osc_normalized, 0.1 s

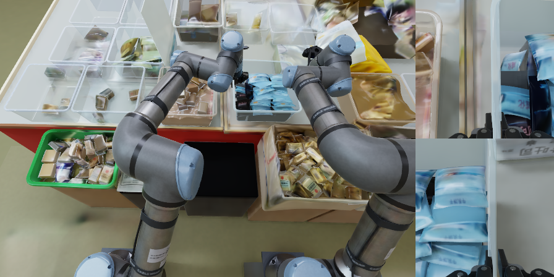R 761 -411 197, 26 13 -96, 0 -99 -14, 11. L 762 -121 204, 26 -13 -96, 0 -99 13, 11. Camera 37 -8 999, 48 0 -88, 2 -100 1

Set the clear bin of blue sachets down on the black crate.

[-0.008, 0.000, 0.037, 0.000, 0.000, 0.000, 0.99, -0.008, 0.000, 0.037, 0.000, 0.000, 0.000, 0.99]
